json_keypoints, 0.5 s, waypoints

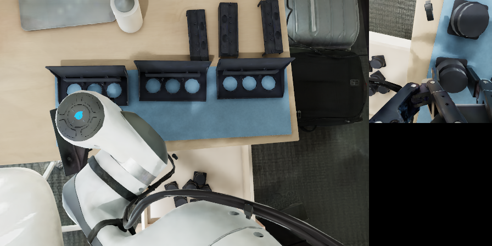R 591 313 30, -1 0 -100, 100 2 -1, 41. Camera 525 199 793, 6 -6 -100, -24 -97 4
{"arm": {"points": [592.4, 313.0, 150.4, 560.6, 312.4, 30.7, 621.1, 313.7, 30.0]}}

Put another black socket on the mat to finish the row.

{"arm": {"points": [597.1, 326.1, 144.3, 586.4, 328.2, 24.4, 606.8, 328.1, 24.3]}}
